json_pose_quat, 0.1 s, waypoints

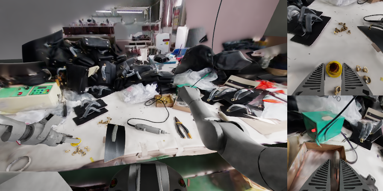R 536 -344 37, 65 -43 -63, -42 -89 18, 26. L 202 422 32, 52 -25 -82, -43 -90 0, 55. Base. Camera -238 23 581, 86 0 -51, 0 -100 -1
{"right": {"position": [0.536, -0.344, 0.037], "rotation": [0.172, 0.889, -0.159, 0.394], "gripper": 0.026}, "left": {"position": [0.202, 0.422, 0.032], "rotation": [0.066, 0.930, -0.211, 0.294], "gripper": 0.055}, "base": [0.000, 0.000, 0.000]}

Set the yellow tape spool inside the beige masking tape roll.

{"right": {"position": [0.536, -0.344, 0.036], "rotation": [0.167, 0.892, -0.155, 0.390], "gripper": 0.025}, "left": {"rotation": [0.067, 0.930, -0.211, 0.295], "gripper": 0.050}, "base": [0.000, 0.000, 0.001]}
